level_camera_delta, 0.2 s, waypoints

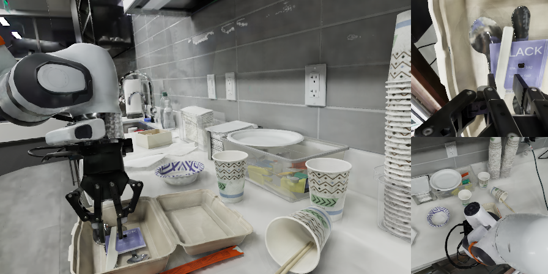R -193 270 452, 6 97 -25, 96 1 29, 28. Camera 307, -1 21 98, 100 7 0

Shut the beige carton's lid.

R509498503498499498499
